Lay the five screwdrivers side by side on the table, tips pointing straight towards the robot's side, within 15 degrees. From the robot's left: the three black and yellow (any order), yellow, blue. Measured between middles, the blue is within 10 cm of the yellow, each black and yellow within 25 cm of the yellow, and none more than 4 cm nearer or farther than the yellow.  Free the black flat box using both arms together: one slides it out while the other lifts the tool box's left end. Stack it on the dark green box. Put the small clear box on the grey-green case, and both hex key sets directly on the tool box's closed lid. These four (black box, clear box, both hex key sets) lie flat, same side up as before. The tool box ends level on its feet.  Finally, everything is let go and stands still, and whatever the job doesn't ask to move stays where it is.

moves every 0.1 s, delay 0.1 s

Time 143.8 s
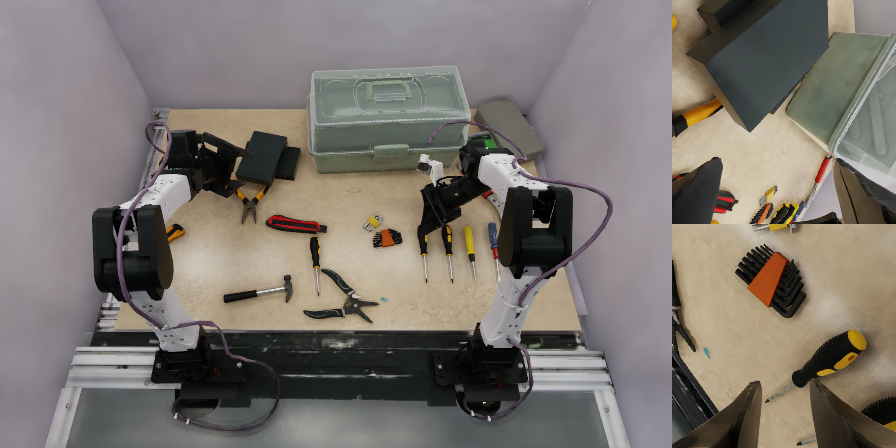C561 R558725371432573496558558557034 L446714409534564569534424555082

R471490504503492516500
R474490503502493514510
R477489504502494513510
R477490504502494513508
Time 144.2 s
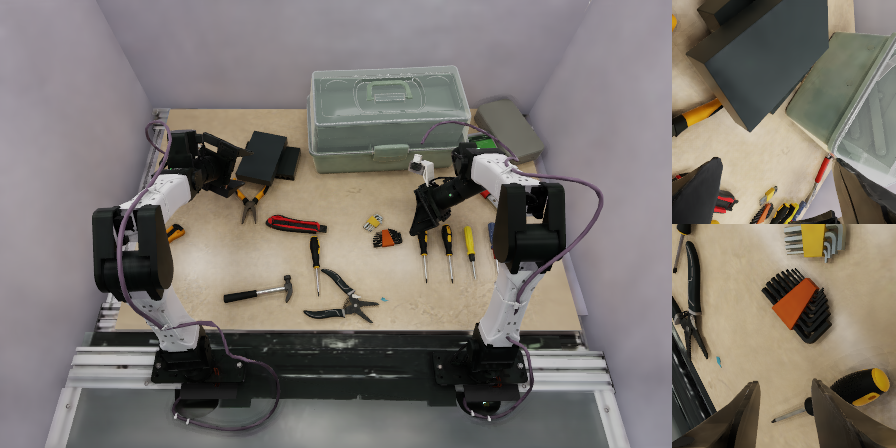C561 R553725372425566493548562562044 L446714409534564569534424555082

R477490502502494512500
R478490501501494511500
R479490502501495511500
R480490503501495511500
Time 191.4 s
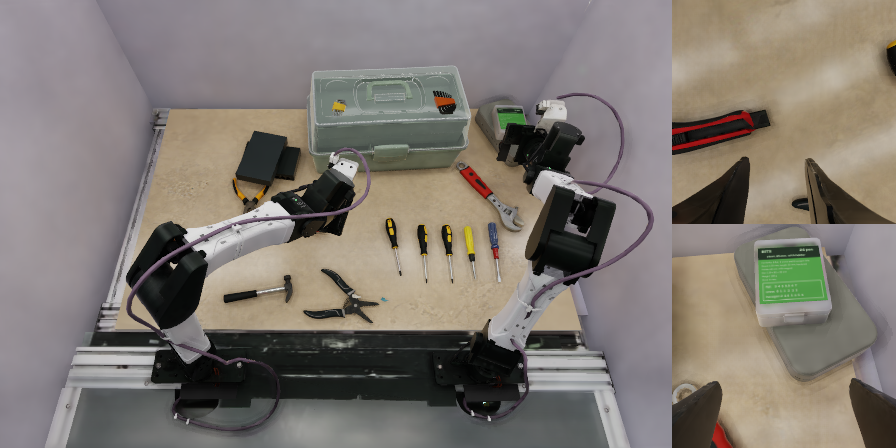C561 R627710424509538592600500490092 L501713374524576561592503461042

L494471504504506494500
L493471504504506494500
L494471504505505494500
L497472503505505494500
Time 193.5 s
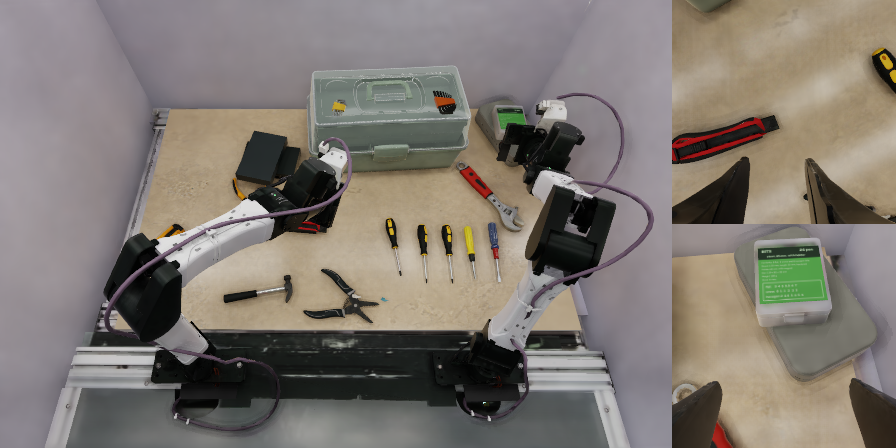C561 R627710424509538592600500490092 L498704376532572562589499455042

L501503499
hold
hold
hold
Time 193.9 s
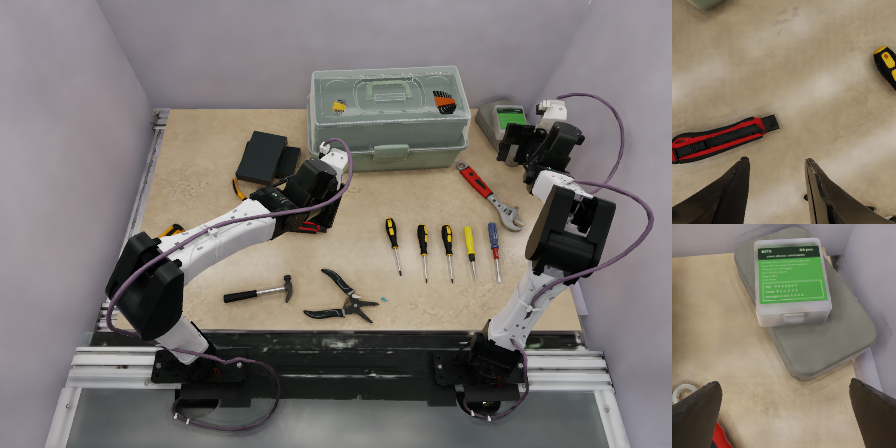C561 R627710424509538592600500490092 L498705376531572562589500455042

hold
hold
hold
hold
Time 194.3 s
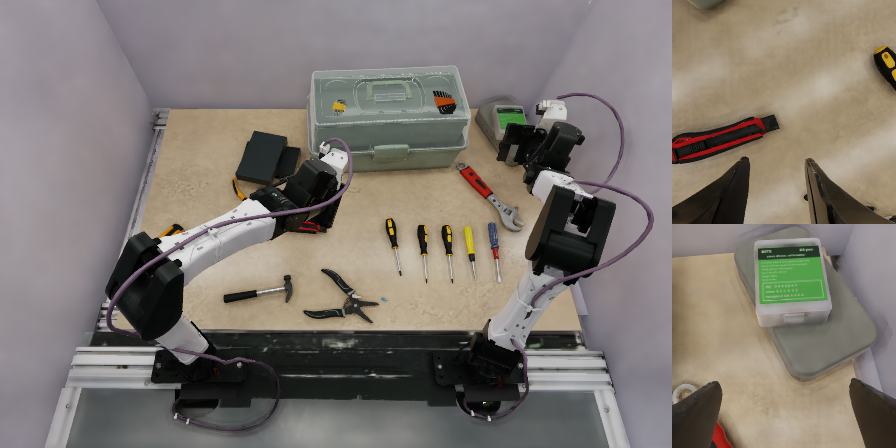C561 R627710424509538592600500490092 L498705376531572562589500455042

hold
hold
hold
hold
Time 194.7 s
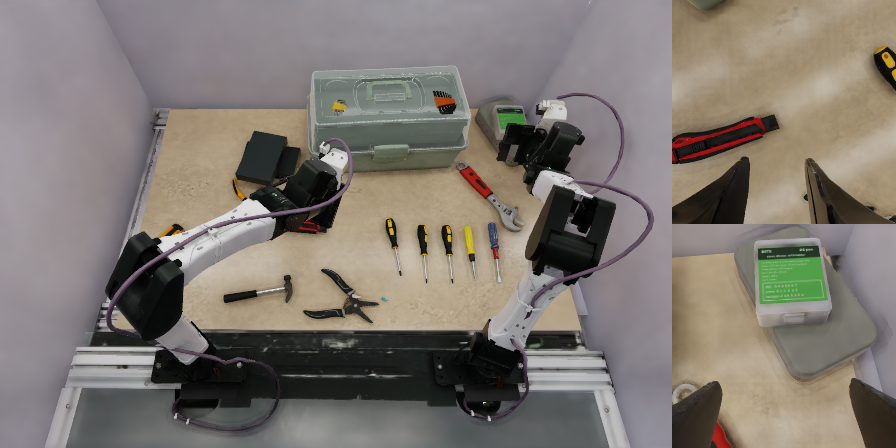C561 R627710424509538592600500490092 L498705376531572562589500455042

hold
hold
hold
hold
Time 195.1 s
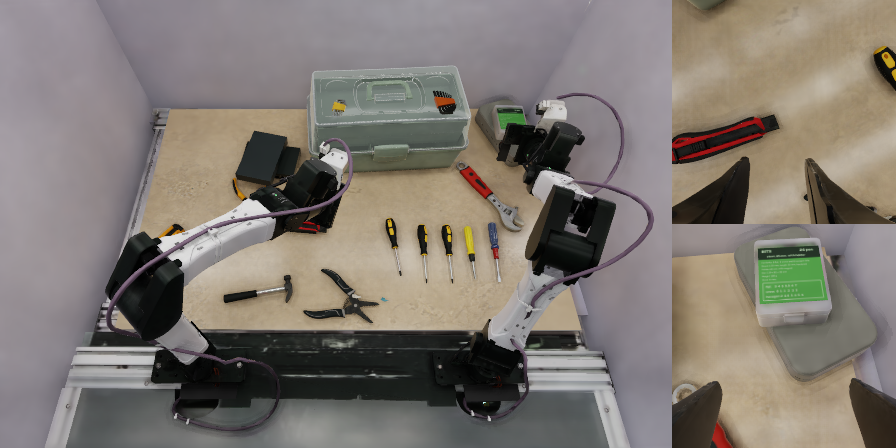C561 R627710424509538592600500490092 L498705376531572562589500455042

done
